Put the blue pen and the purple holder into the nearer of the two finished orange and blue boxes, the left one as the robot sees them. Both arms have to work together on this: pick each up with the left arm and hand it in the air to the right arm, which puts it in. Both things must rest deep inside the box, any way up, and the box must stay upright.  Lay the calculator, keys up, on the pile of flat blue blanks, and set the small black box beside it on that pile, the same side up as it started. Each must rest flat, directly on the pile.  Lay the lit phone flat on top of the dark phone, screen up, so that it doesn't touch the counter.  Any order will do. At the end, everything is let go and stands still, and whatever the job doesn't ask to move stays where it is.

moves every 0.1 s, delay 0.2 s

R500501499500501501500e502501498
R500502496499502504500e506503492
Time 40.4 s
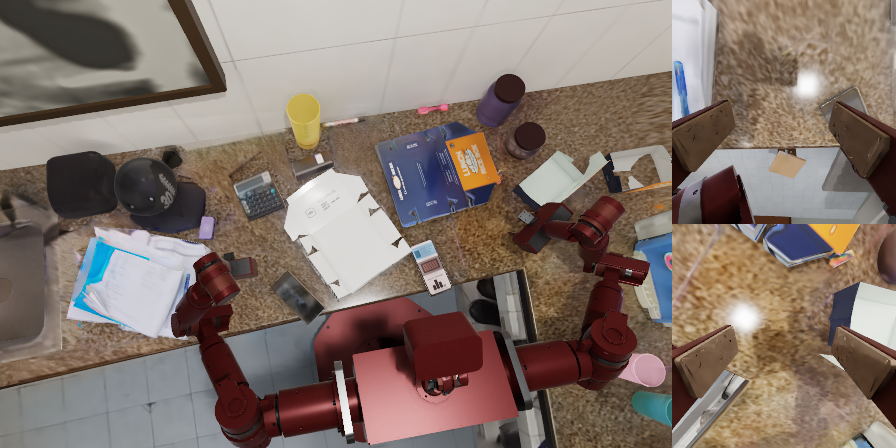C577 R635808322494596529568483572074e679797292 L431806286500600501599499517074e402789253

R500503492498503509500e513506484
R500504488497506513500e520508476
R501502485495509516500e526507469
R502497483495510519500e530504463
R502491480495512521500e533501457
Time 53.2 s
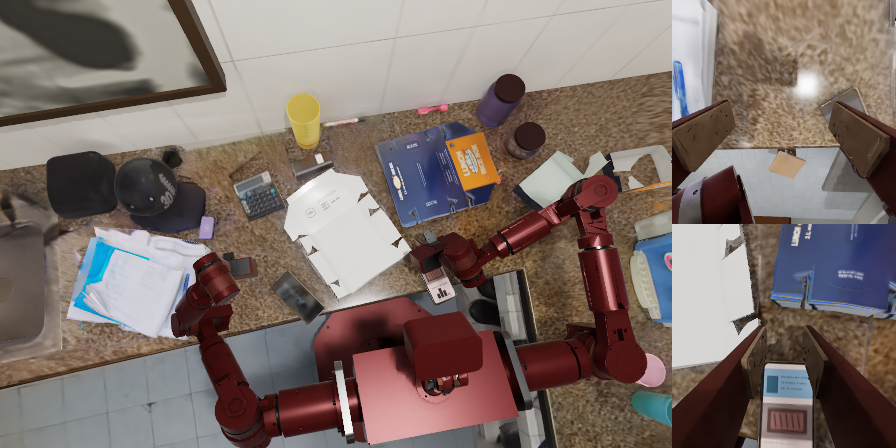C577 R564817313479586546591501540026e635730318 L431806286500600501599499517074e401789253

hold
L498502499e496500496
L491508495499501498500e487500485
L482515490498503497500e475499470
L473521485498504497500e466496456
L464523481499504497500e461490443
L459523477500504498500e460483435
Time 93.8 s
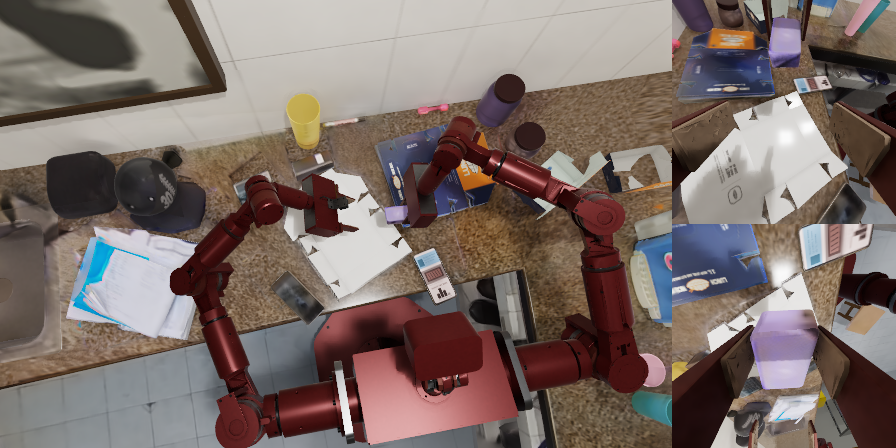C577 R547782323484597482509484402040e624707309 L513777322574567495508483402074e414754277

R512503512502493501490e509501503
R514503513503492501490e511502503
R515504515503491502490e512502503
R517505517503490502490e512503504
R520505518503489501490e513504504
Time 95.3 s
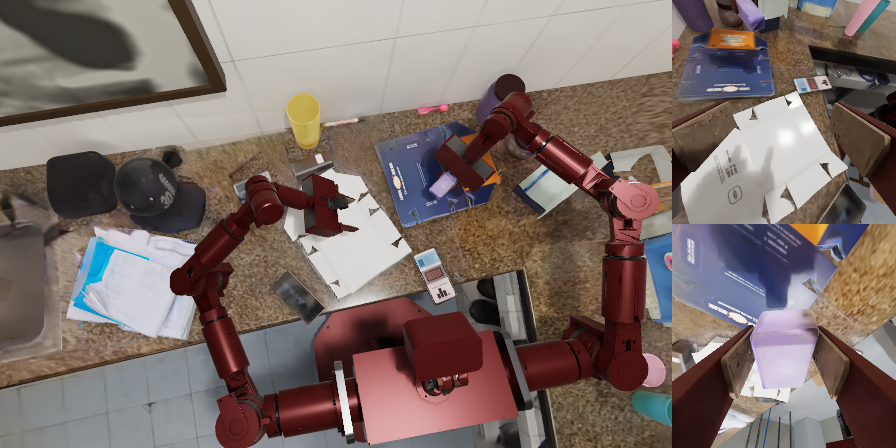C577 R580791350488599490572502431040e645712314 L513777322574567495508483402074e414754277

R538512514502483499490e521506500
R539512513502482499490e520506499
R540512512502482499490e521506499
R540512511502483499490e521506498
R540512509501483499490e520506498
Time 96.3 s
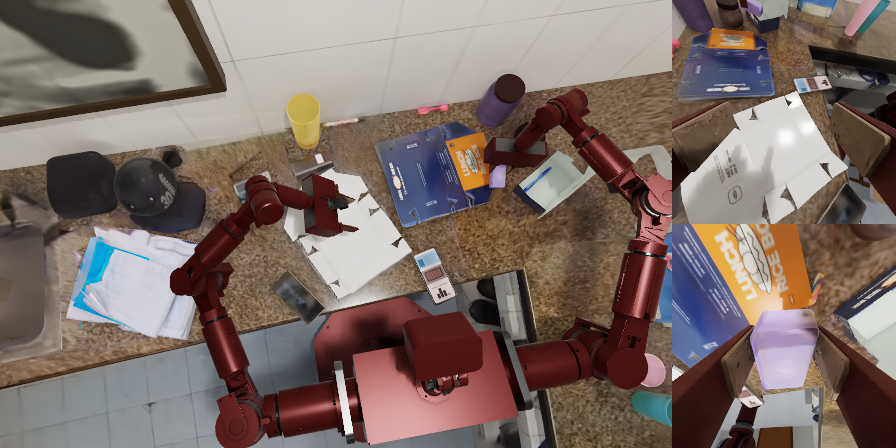C577 R622804362497600492600503494040e666719312 L513777322574567495508483402074e414754277

R535510501499485499490e516505496
R533510499499486499490e516504495
R531510498499487499490e514504495
R529509498499488499490e513504495
R527508498498489499490e512504496
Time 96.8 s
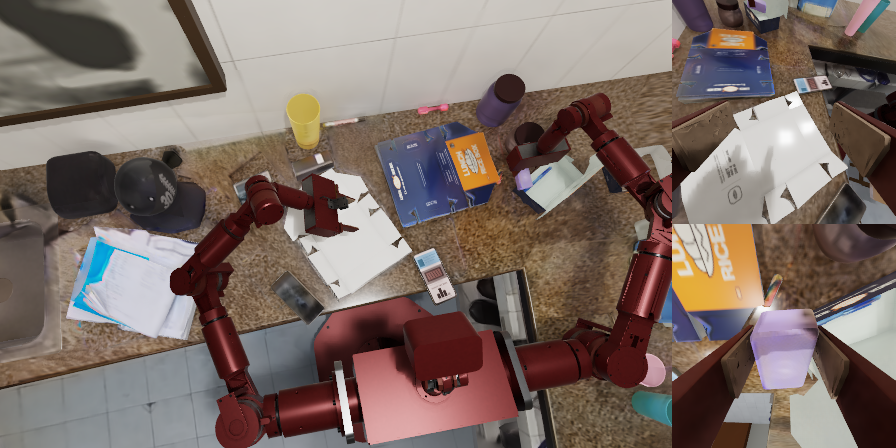C577 R641809362503599490597500523040e675722310 L513777322574567495508483402074e414754277

R525507497498490499490e510504496
R522506497499491499490e510503496
R519505497499493500490e509502496
R515505497499494500490e507502497
R512504498499495500490e505502498
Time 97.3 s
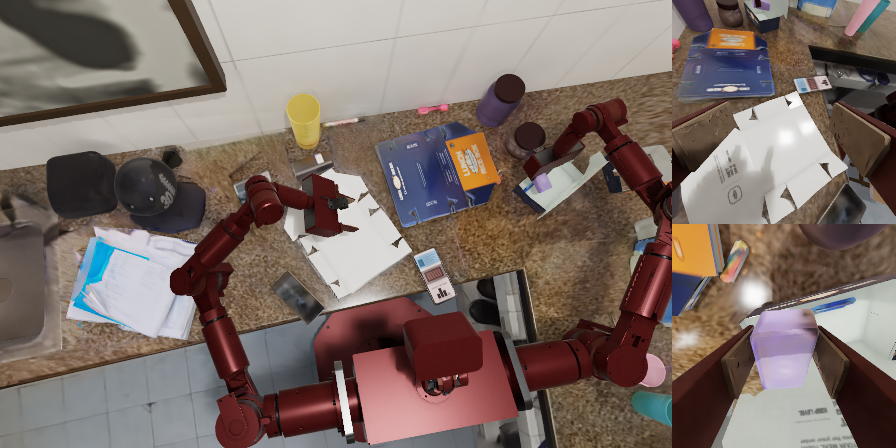C577 R655813361506599489590499543040e681724308 L513777322574567495508483402074e414754277

R509502499499497500490e503502499
R505501499e502501499
Re500500500
hold
hold
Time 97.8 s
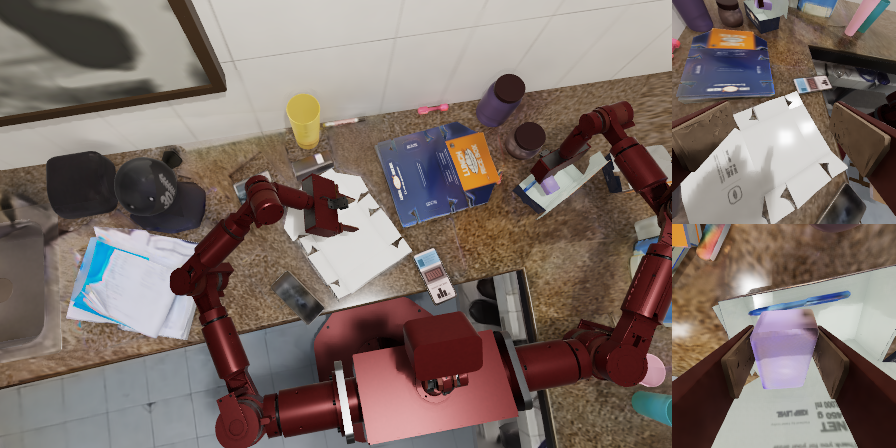C577 R660815360507599487587500548040e683725307 L513777322574567495508483402074e414754277

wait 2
R500505499499499499490
R500511498498498498490
R501513498
R500512499
R500512500
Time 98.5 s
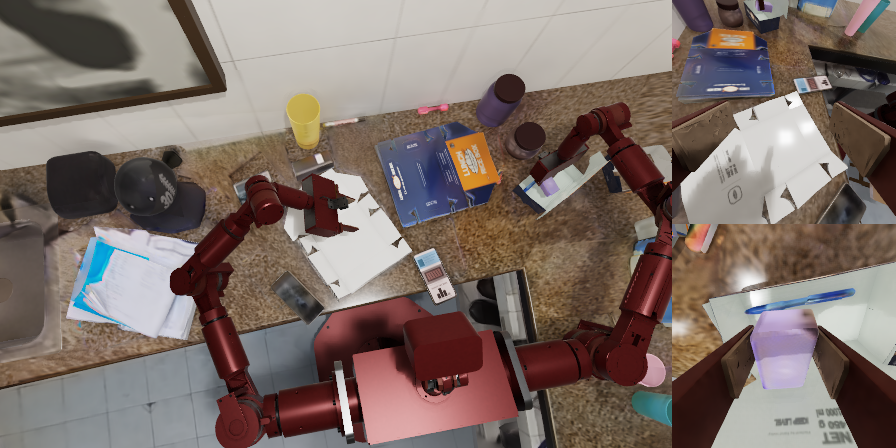C577 R660818359509599486587499549040e682726308 L513777322574567495508483402074e414754277

R500512500
R500512500
R500511500
R500511499
R500512499
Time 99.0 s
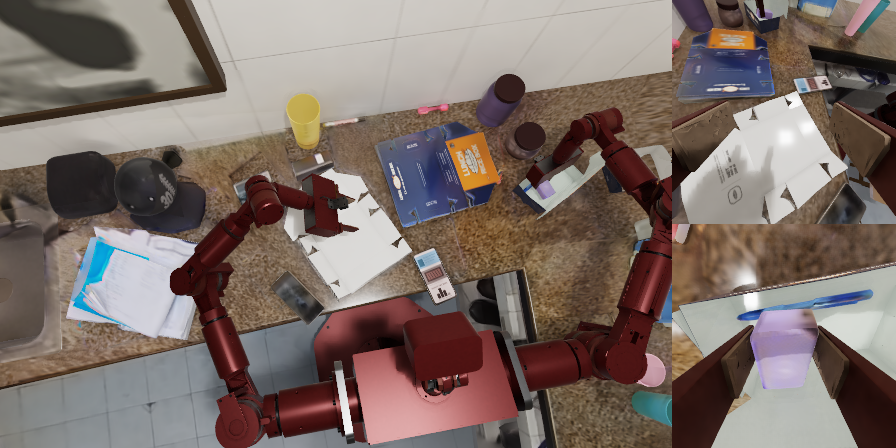C577 R660824359509599485587499550040e682729309 L513777322574567495508483402074e414754277

R500512500
R500512500
R499507500500500500515
R500502500499500500515
R500500500500500500510
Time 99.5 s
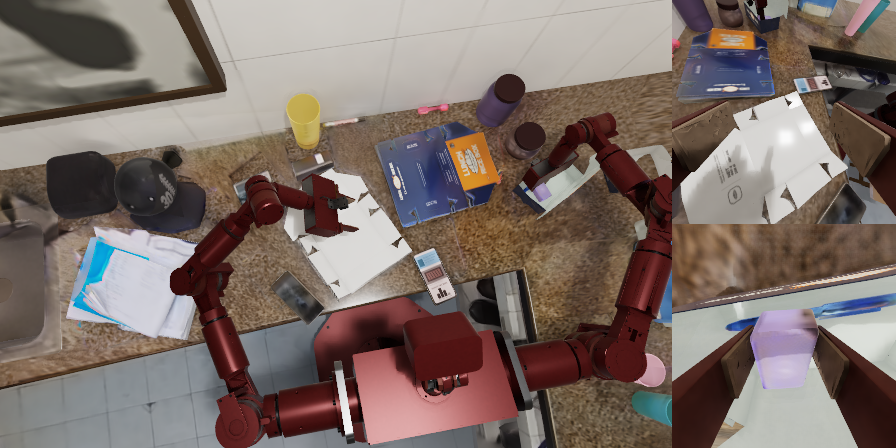C577 R660830359509598485587499550042e681732309 L513777322574567495508483402074e414754277

hold
hold
hold
R500485500
R501470501
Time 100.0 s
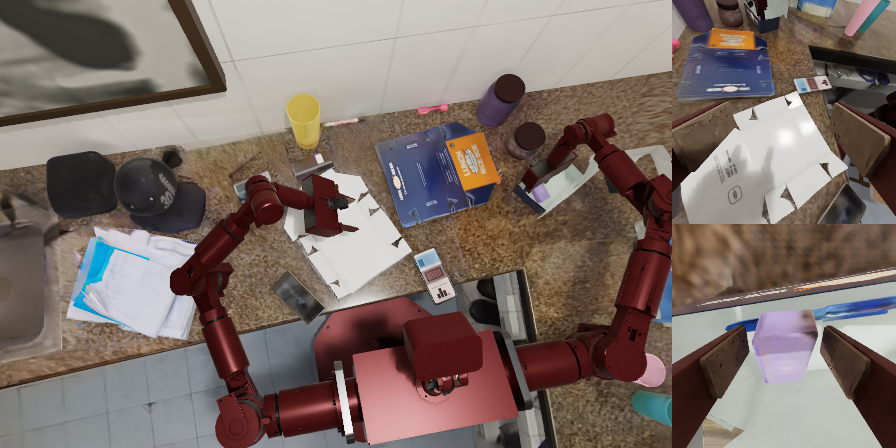C577 R660831359509598485587499550056e681732309 L513777322574567495508483402074e414754277

R500465501
R501465501
R496460497
R490455493
R494473496
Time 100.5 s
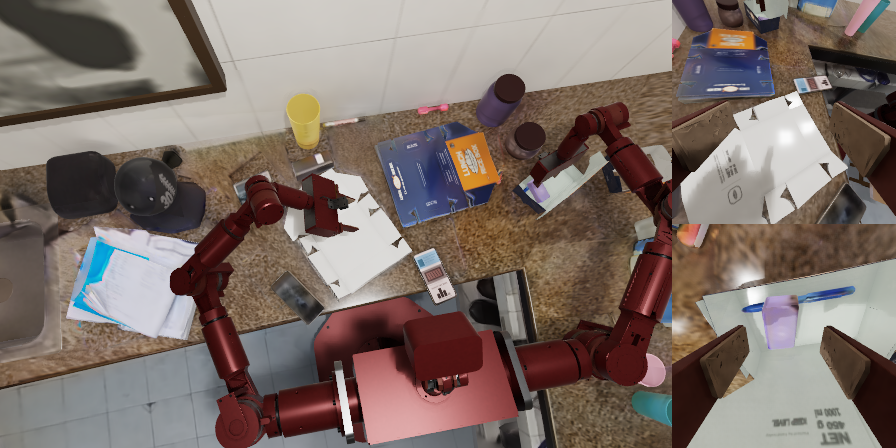C577 R660815359510598485587499550056e682725308 L513777322574567495508483402074e414754277

R499494500
hold
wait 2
L499500505501499499500e500503500
L494500521503497495500e500510498
L485502539505494491500e499518496
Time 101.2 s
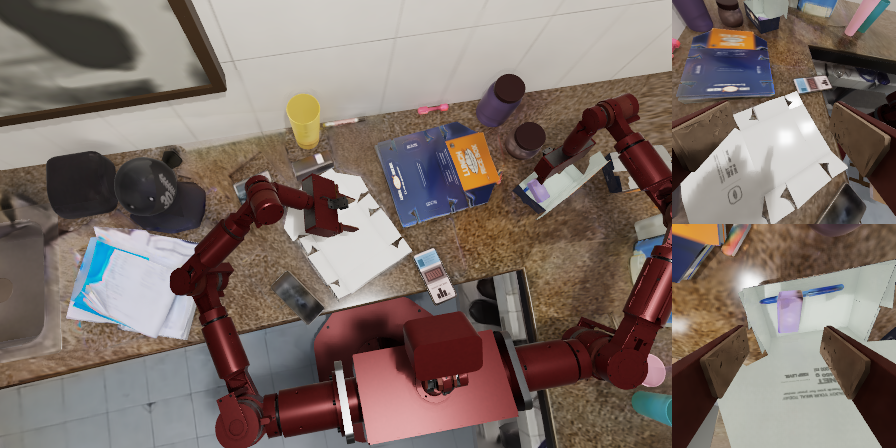C577 R658805358509599486586499550056e682719306 L513777322574567495508483402074e414755277

L474509554506491489500e499526494
L462520562507488489500e500531492
L450534562506485490500e499535489
L442548556505484492500e500536487
L438561545503484495500e501535485
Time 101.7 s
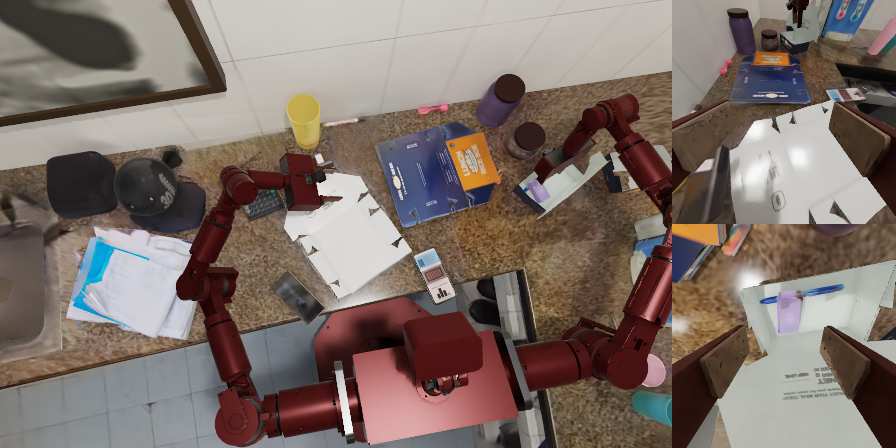C577 R658805358509599486586499550056e682719306 L499782347584553514521493403074e414767274

L439569532501485497500e501532485
L448567517500487499500e501527485
L461555507499490500500e501521488
L477535502498495500500e501511494
L491514500e501503499
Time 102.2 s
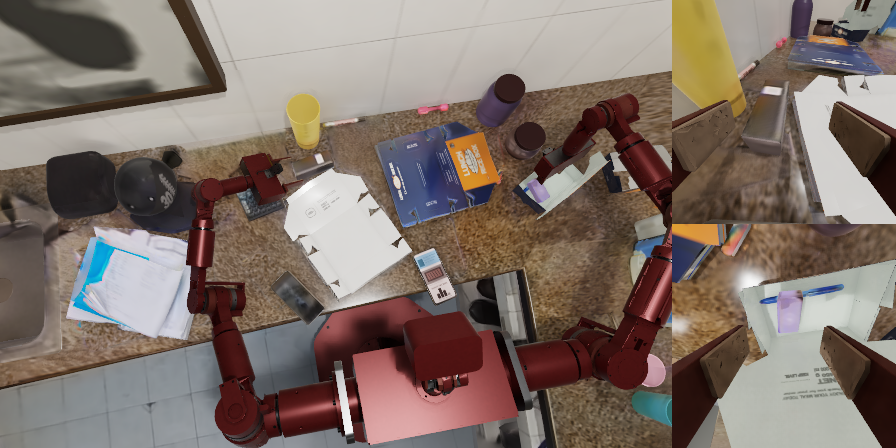C577 R658805358509599486586499550056e682719306 L469814366580546539546495411074e414783267

L499502500
hold
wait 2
L502502504502502506500
L504504508504504511500
L506503510504505512500
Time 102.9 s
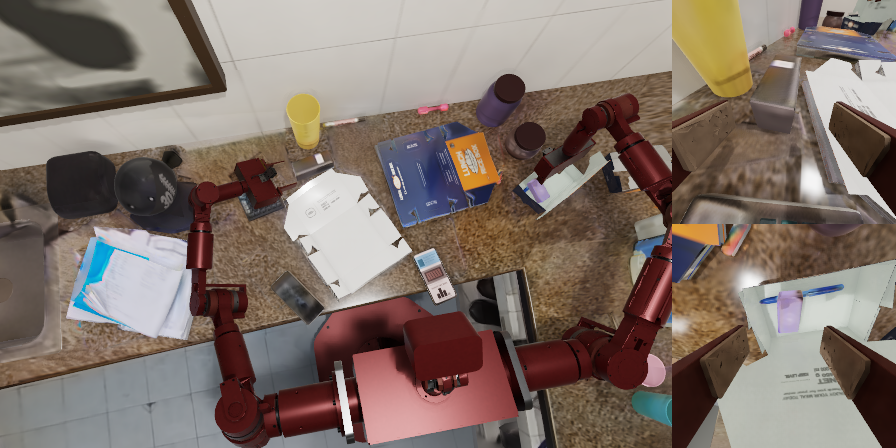C577 R658805358509599486586499550056e682719306 L465821367578547540548495412074e415785267

L506504510503505512500
L508505507502503506500
L509506505
L509507505
L509507505
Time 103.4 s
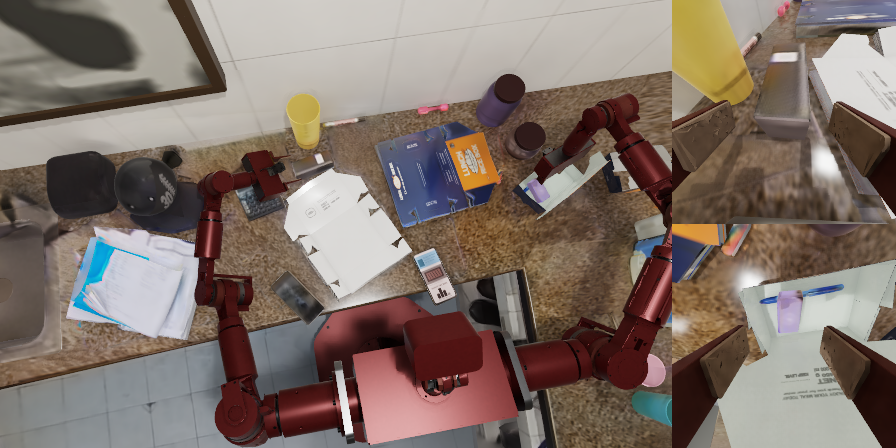C577 R658805358509599486586499550056e682719306 L469823371572558538541508409074e420780272

L509507505
L509506505
L509506504
L510507504
L506504503500500500460
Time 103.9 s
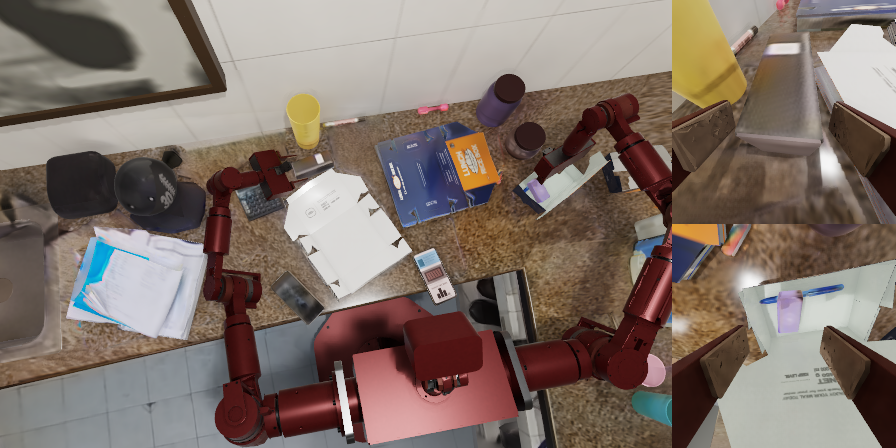C577 R658805358509599486586499550056e682719306 L473828373572558538541508409074e425779275

L502500501500500500460
L500500500500500500460
L499500500500500500460
L500500500500500500460
L500500500500500500460
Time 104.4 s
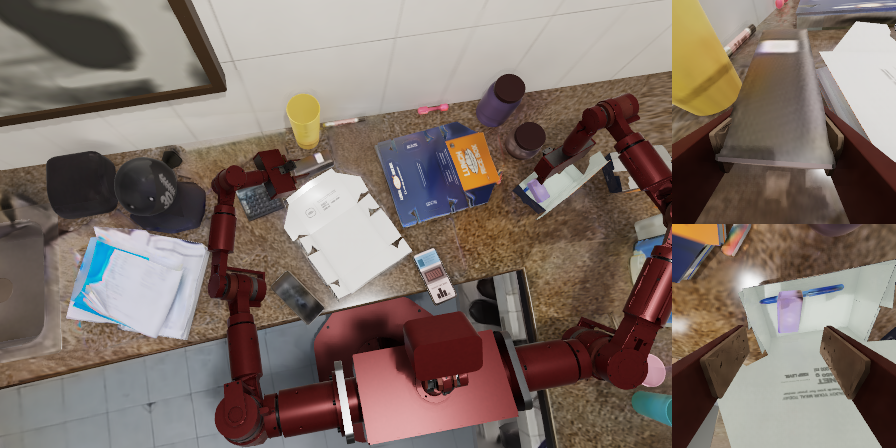C577 R658805358509599486586499550056e682719306 L476829374573558537541507409042e428779276

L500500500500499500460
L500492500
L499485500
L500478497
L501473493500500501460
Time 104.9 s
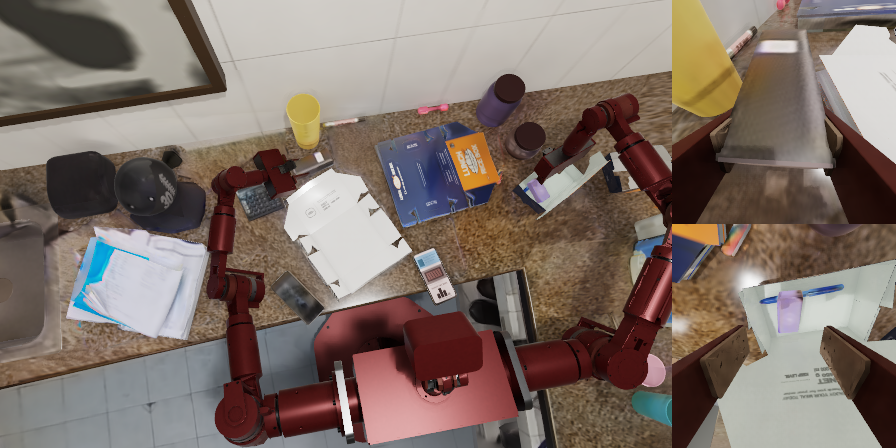C577 R658805358509599486586499550056e682719306 L476827374572558538542508409043e426779275

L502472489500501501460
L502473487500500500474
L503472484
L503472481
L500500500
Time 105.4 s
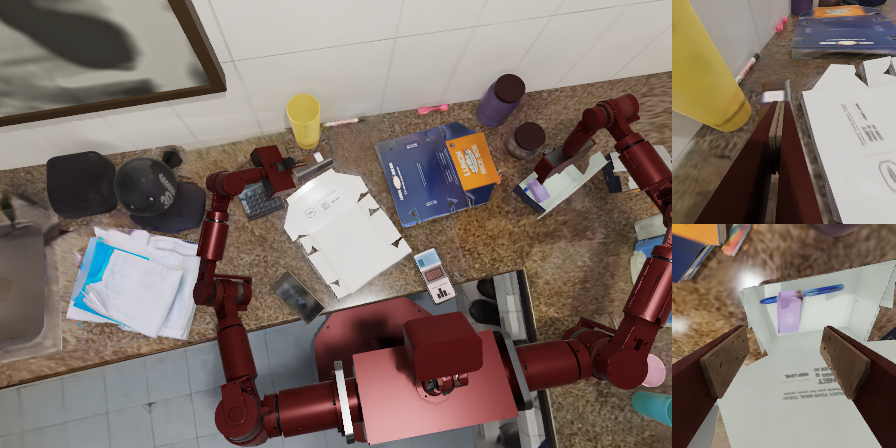C577 R658805358509599486586499550056e682719306 L477811370572558538542508409000e419779272

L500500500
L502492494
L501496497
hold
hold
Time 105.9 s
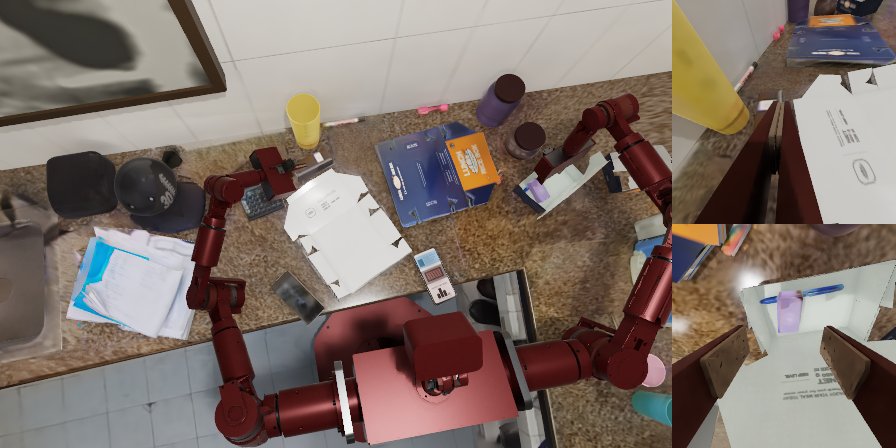C577 R658805358509599486586499550056e682719306 L477806367572557538542508409000e415779270

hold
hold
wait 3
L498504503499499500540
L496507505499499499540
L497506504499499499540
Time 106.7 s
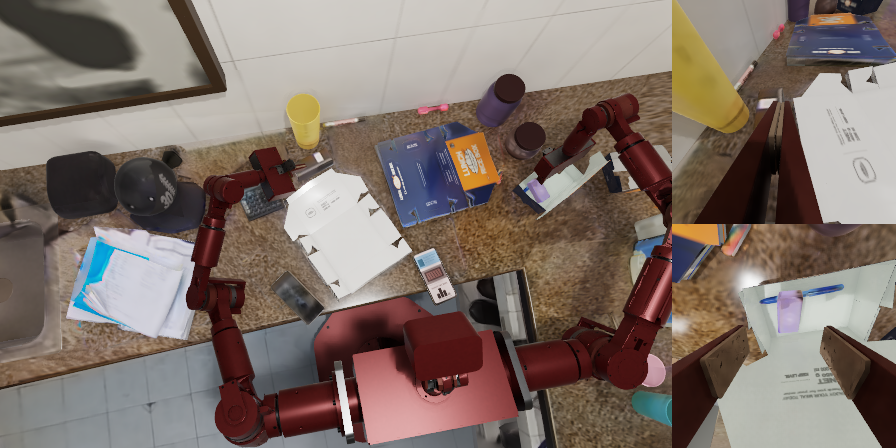C577 R658805358509599486586499550056e682719306 L477807367572558538542508410011e415779270

L497506504499499500534
L496506505500499500517
L497505504
L498504503499499499500
L498504503
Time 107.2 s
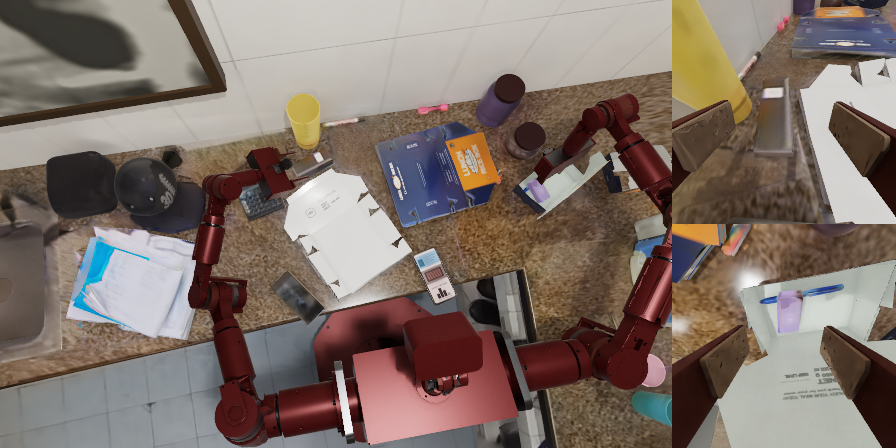C577 R658805358509599486586499550056e682719306 L474811369571558539544506410074e416779270

L498504503
L498503502500499500500
L498503502
L498504502
L499503502499499500500
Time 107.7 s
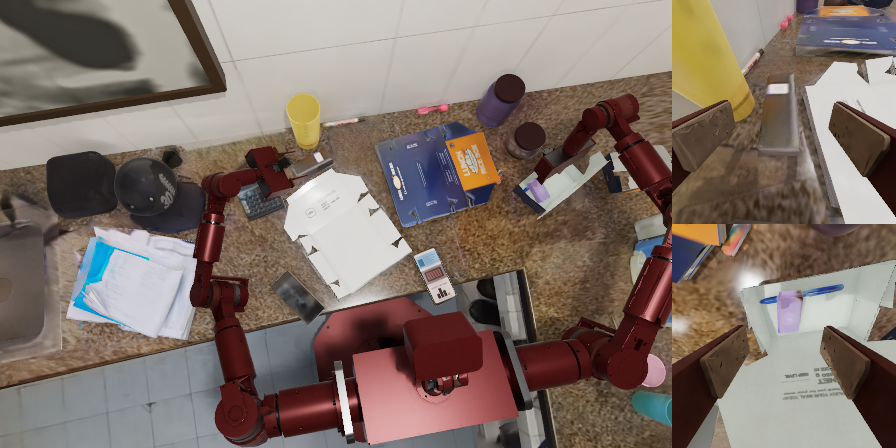C577 R658805358509599486586499550056e682719306 L473813370571558539545505411074e417779271

L499501502
L499501502
L500501501
L499502501
L499502501
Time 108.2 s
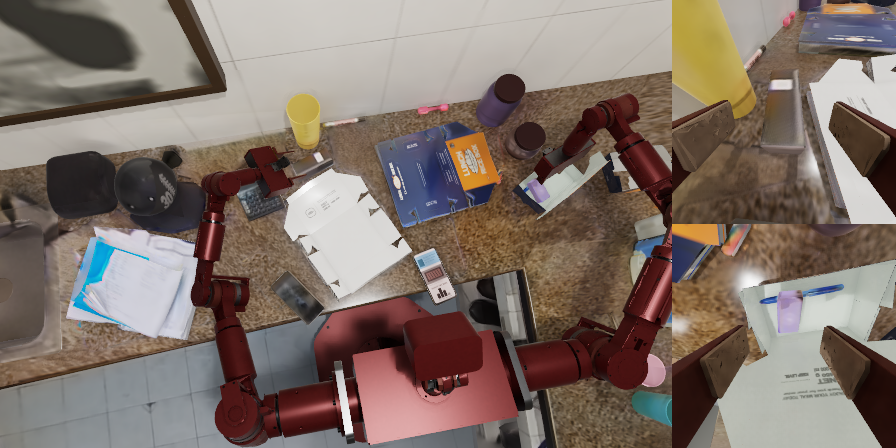C577 R658805358509599486586499550055e682719306 L472814371571558540546504411074e418779272

L500501501
L499501501500499499500
L499502501
L499501502
L500501501
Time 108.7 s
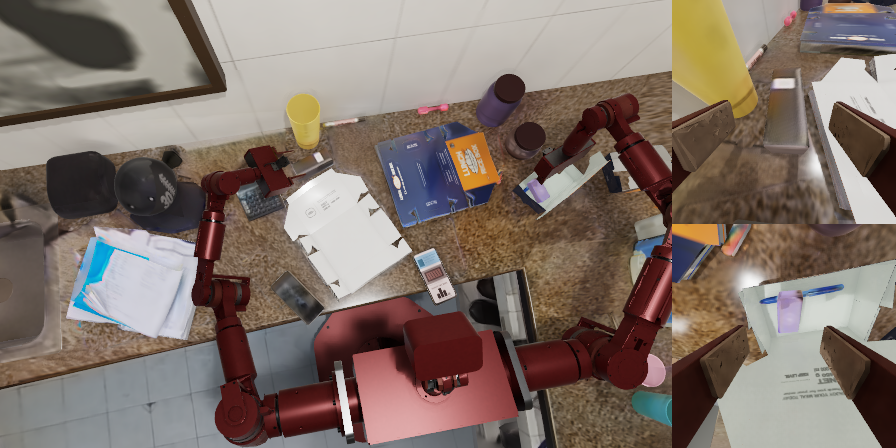C577 R658805358509599486586499550055e682719306 L472815372571558540547504412074e418779272

L500501501
L499502501499499500500
L499502501
hold
hold
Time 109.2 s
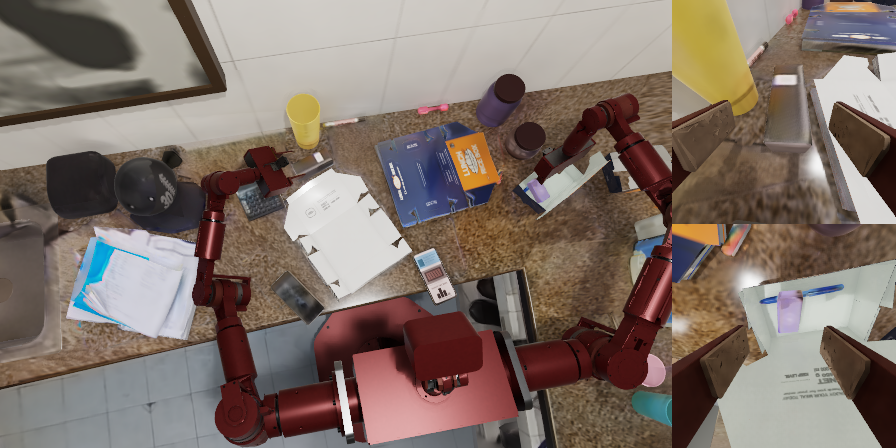C577 R658805358509599486586499550055e682719306 L471816373571558540547503412074e419779272

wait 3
L502505502
L505509504
L506510504
L506510503501500499500
L503506502
